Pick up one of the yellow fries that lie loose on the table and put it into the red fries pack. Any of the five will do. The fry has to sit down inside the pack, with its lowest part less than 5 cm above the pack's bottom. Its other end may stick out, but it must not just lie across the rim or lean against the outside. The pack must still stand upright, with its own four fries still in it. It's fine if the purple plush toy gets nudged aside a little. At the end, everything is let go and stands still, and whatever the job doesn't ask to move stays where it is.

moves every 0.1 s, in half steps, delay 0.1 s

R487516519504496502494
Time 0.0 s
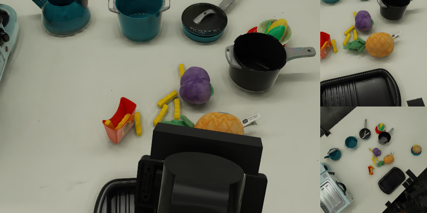C554 R513622299515564575598499481074

R475534539508494501494
R463552555513490502489
R454570560514488504494
R456574566515488506500
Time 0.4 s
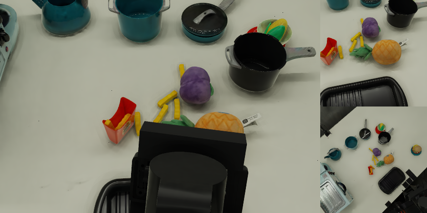C554 R509626305511560580599500486054

R470552551512492505505
R468548555518490506490
R462546558522486505491
R454558560524482506500
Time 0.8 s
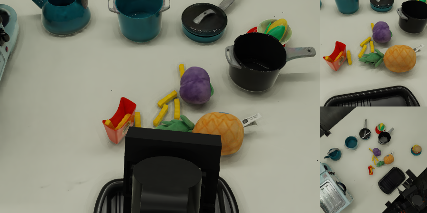C554 R505633313507552585600502491047

R448568562522480508494
R448566565524480506490
R452554561524482506500
R452550561526482507493
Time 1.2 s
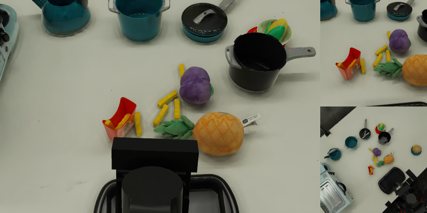C554 R498644321498545589600504500043

R453550563526482507489
R454554560524482506500
R454560560518486506496
R457562557515490506493
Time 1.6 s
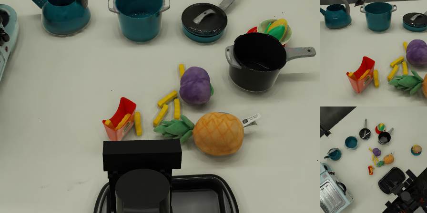C554 R493653331491536593600505508026

R460560555512492505500
R471544540508494504500
R480530538508496504500
R485516538510498502500
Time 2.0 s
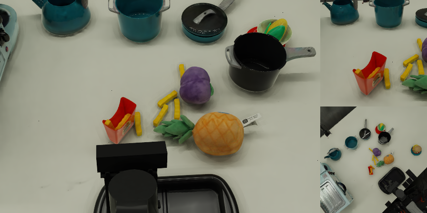C554 R489663337488534593599506511026

R485518538510498502500
R488528529
R488534520
R490530516
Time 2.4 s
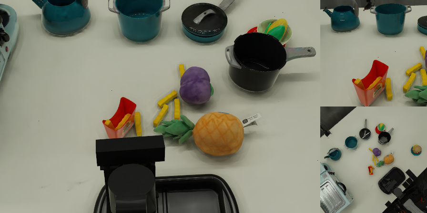C554 R488664342487530594599506512026

R492526515
R490526513
R490528513
R491532511
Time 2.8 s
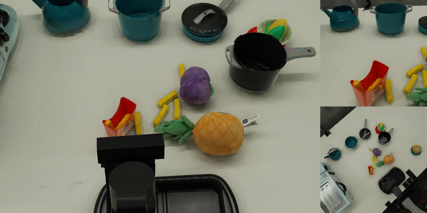C554 R488666345487529595599506512026

R491528505
R491524502
R492520499
R492520499
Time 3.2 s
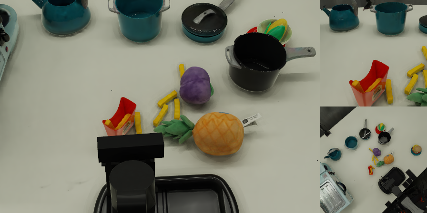C554 R488667345487529595599506512026

R492520499
R492522499
R493520498
R496514498
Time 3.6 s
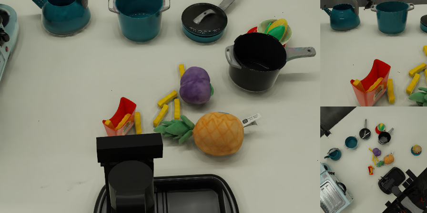C554 R487669345486530594599506512026

R499504498
hold
hold
R505510522
R510518543
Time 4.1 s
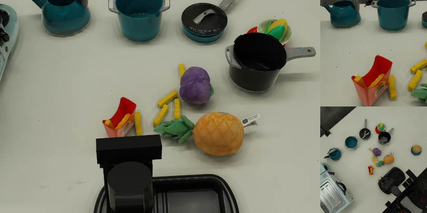C554 R487669346486530594599507512026

R516532565
R521542569
R521536553
R524538550
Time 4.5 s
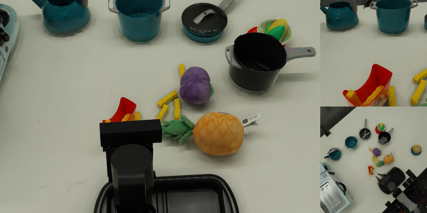C554 R487674357486529595599507512026

R521538547
R517540548
R513538525492498499500
R513540515490498498500
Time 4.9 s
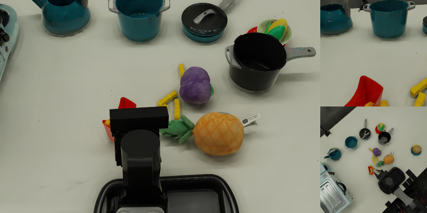C554 R489678366487527595599507512026

R512536514492498499500
R514536520493498498500
R515534511492500499500
R515534506490500498500
